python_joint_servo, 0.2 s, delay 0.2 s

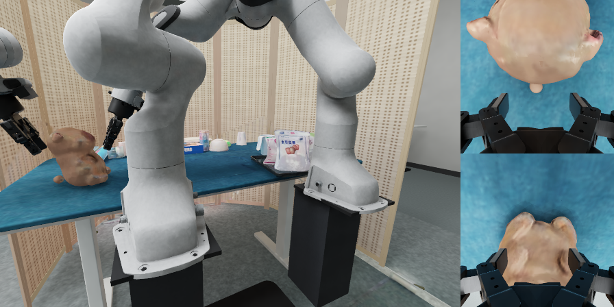R joints 51 34 7 -101 27 152 72, 369 383 120, -6 41 -91, -99 -14 0, 70. L joints 34 11 16 -129 -25 120 103, 344 558 125, 6 -42 -90, -99 -14 0, 70. Camera -437 277 251, 89 -39 -22, -40 -92 1
right.servo_j([0.895, 0.597, 0.123, -1.768, 0.467, 2.646, 1.251])
right.gripper.move(0.070)
left.servo_j([0.586, 0.198, 0.282, -2.254, -0.432, 2.090, 1.802])
left.gripper.move(0.070)

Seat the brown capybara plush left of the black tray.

right.servo_j([0.932, 0.671, 0.112, -1.672, 0.444, 2.639, 1.298])
left.servo_j([0.562, 0.177, 0.259, -2.324, -0.459, 2.153, 1.793])
